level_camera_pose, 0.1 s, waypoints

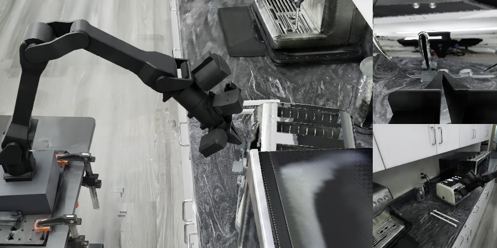R 116 746 757, 68 72 -12, -17 -1 -99, 0. Camera 864, 0 68 74, 100 0 0
R529686439568572488483499401000

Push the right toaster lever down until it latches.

R527683434568572489485499401001
